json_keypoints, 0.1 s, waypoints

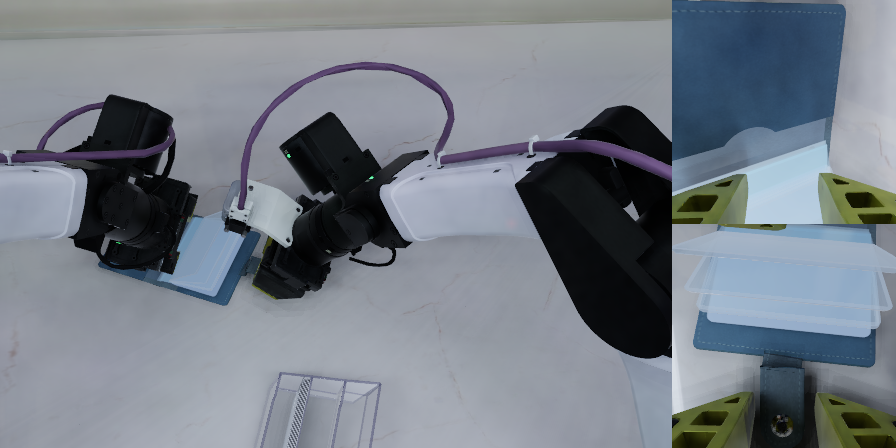R 336 63 16, 15 61 -78, 97 -25 0, 32. L 378 168 26, 43 -15 -89, 83 -32 46, 39. Camera -98 -5 710, 58 -2 -82, -3 -100 0
{"right": {"points": [317.9, -9.9, 109.9, 311.1, 69.4, 16.3, 361.7, 56.3, 16.1]}, "left": {"points": [326.5, 186.9, 132.5, 402.7, 159.0, 39.3, 353.5, 177.9, 12.2]}}

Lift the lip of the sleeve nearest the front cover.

{"right": {"points": [306.1, -7.4, 130.4, 308.8, 81.1, 45.3, 358.1, 65.0, 46.0]}, "left": {"points": [325.2, 187.5, 132.4, 402.8, 159.7, 40.2, 352.9, 178.0, 12.2]}}
